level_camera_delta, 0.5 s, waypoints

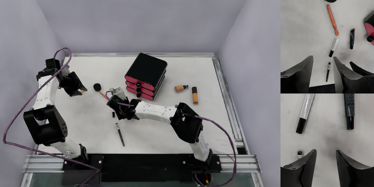R -98 895 410, -26 80 54, 89 -2 46, 33. L -324 801 499, 27 87 42, 79 -45 41, 38. Camera 965, 0 86 51, 100 0 0

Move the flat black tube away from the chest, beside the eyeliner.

R506488578505487505501 L500500500500500500501
